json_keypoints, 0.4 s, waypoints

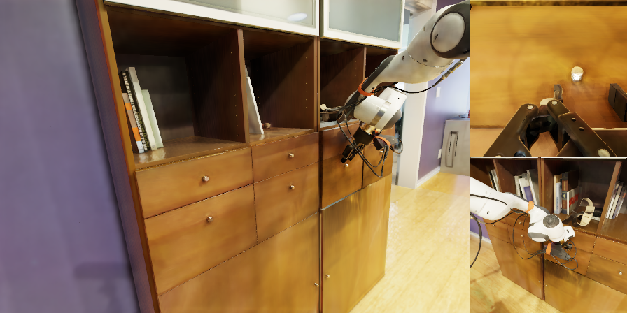R 722 -261 186, 53 9 -84, -20 98 -2, 54. Camera -10 614 474, 90 -39 -22, -41 -91 -8
{"arm": {"points": [658.5, -271.9, 287.4, 729.4, -296.8, 186.9, 714.7, -224.2, 185.7]}}

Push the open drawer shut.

{"arm": {"points": [623.7, -274.2, 300.0, 698.4, -314.7, 199.5, 677.9, -208.6, 199.6]}}
